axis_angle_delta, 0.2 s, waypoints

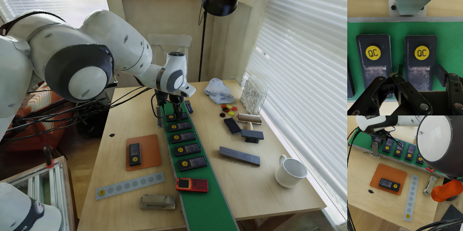R 660 206 57, 0 -1 -100, 34 94 -1, 60. Camera 303 -359 679, 38 63 -68, 85 -53 -2

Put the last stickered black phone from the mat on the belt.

position: 0.0 0.0 1.3; rotation: 0.65 0.47 0.60 0.1; gripper: 6.0
